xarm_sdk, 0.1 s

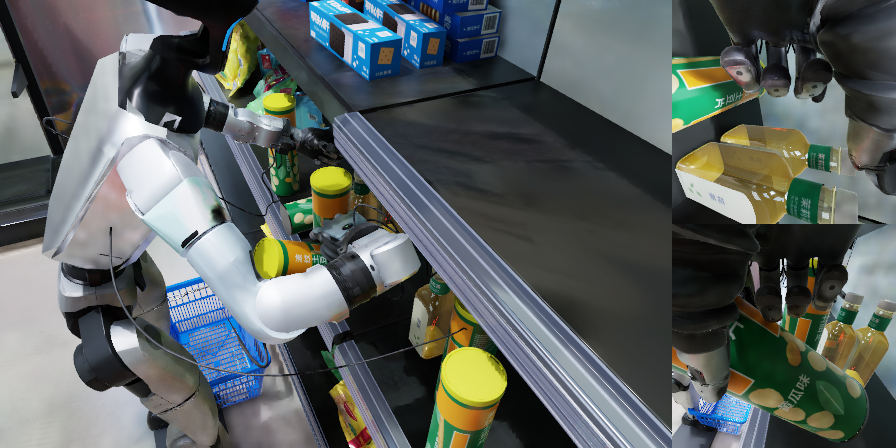R 211 -82 166, -10 19 -98, 12 -97 -20, 59, tips -11 -57 143, -10 -141 140, 8 -81 91, 21 -85 88, 33 -90 77. L 311 192 176, 25 -96 -13, 84 28 -46, 65, tips -45 74 111, -37 164 107, -15 99 72, 1 101 74, 16 98 65. Camera 59 -638 710, 21 75 -63, 96 -27 0
right.set_servo_cartesian([210.8, -81.6, 165.7, -168.3, 4.0, 7.9])
right.set_gripper_position(778)
right.move_thumb(-11.2, -57.1, 142.8)
right.move_index(-10.4, -141.4, 140.2)
right.move_middle(7.8, -81.2, 90.9)
right.move_ring(20.5, -84.6, 88.0)
right.move_little(32.9, -89.5, 77.0)
left.set_servo_cartesian([311.4, 192.2, 175.8, -105.4, 61.8, -178.9])
left.set_gripper_position(850)
left.move_thumb(-45.2, 74.5, 111.4)
left.move_index(-36.9, 163.7, 106.7)
left.move_middle(-15.2, 98.9, 71.8)
left.move_ring(1.2, 101.1, 73.6)
left.move_little(15.6, 98.2, 65.3)

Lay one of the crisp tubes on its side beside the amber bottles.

right.set_servo_cartesian([219.5, -81.5, 159.2, -186.6, 0.7, 18.4])
right.set_gripper_position(522)
right.move_thumb(-11.3, -56.9, 142.8)
